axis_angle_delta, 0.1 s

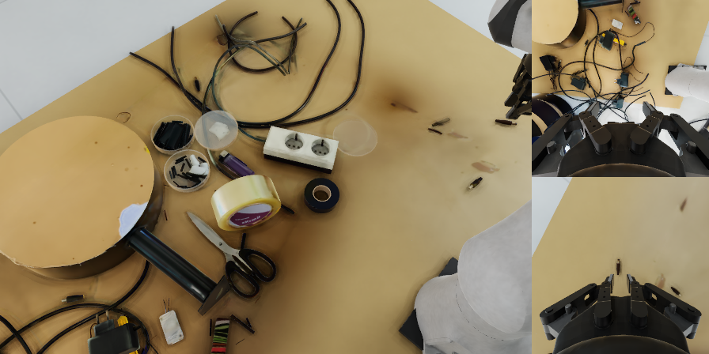R 136 -727 65, -1 0 -100, -53 85 1, 26. L 329 319 312, 0 0 -100, -100 -1 0, 85. Camera 151 0 750, 32 -35 -88, -74 -67 -1

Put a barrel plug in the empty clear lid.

right position: 0.0 -0.2 -0.8; rotation: 0.35 -0.44 -0.83 0.2; gripper: 2.6
